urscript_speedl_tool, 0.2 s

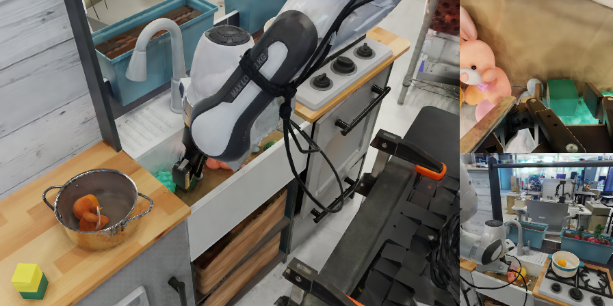R -78 738 631, -21 98 1, -45 -9 -89, 48. Camera 823, 0 72 69, 100 0 0

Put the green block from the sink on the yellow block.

speedl(in_tool([0.002, 0.000, 0.000, 0.00, 0.00, 0.00]), a=5)
rq_move(119)
